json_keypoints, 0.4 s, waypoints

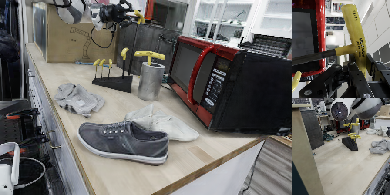R 641 99 344, 64 -76 13, -4 13 99, 22. Camera 141 -653 306, 60 71 -37, 79 -59 17
{"arm": {"points": [563.9, 189.6, 328.8, 641.9, 96.2, 323.2, 640.0, 101.7, 365.0]}}

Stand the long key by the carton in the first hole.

{"arm": {"points": [562.4, 187.0, 314.0, 639.8, 94.8, 319.0, 639.0, 97.4, 339.0]}}
